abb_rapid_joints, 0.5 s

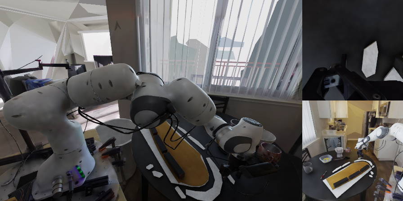R joints -41 73 15 -62 -19 133 -88, 641 -390 11, 0 0 -100, -91 42 -1, 76. Camera 57 -507 627, 52 76 -39, 83 -56 0
MoveAbsJ [-40.9,72.8,14.7,-62.4,-19.1,132.6,-87.7], vmax, fine, tool0;
g_MoveTo 76.5;

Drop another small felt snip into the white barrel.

MoveAbsJ [-41.0,72.7,14.7,-62.3,-18.9,131.9,-87.8], vmax, fine, tool0;
g_MoveTo 33.1;
